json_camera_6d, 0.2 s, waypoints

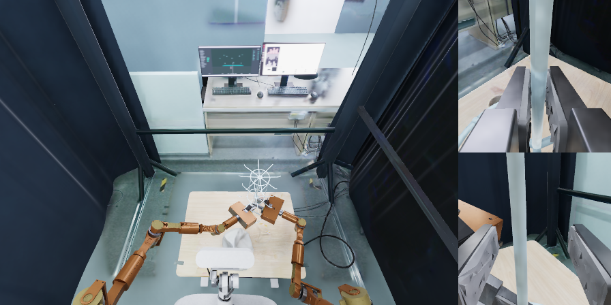R 165 300 1287, -87 -34 35, 49 -63 61, 35. L 158 346 1330, 72 -25 64, 65 55 -52, 6. Camera 1450, -2 -68 -73
{"right": {"position": [0.165, 0.300, 1.287], "rotation": [-0.012, -0.701, -0.713, 0.491, -0.625, 0.606], "gripper": 0.035}, "left": {"position": [0.158, 0.346, 1.330], "rotation": [0.228, -0.796, -0.560, 0.651, 0.553, -0.520], "gripper": 0.006}}

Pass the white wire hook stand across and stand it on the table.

{"right": {"position": [0.164, 0.303, 1.289], "rotation": [-0.016, -0.704, -0.710, 0.490, -0.625, 0.608], "gripper": 0.034}, "left": {"position": [0.043, 0.376, 1.394], "rotation": [0.204, -0.822, -0.531, 0.747, 0.482, -0.459], "gripper": 0.000}}
